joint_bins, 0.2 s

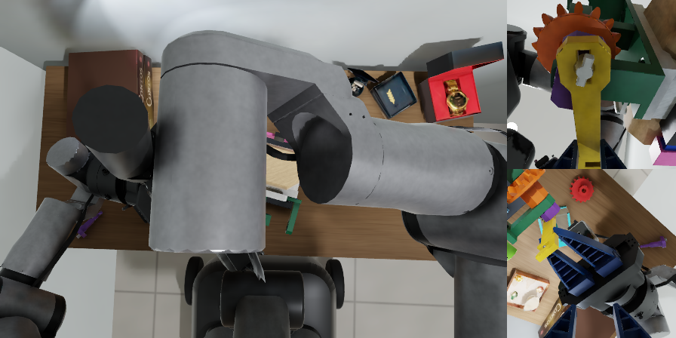R joints -100 -24 46 -87 -97 100 141, 294 120 389, -10 28 -96, -60 75 28, 25. L joints -25 45 -35 -69 162 94 15, 283 98 299, -18 -93 32, 95 -25 -17, 14. Camera 292 5 858, 6 4 -100, 1 -100 -4

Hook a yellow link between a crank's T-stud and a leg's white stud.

128 128 128 128 128 128 128 65 130 133 124 122 135 116 103 0
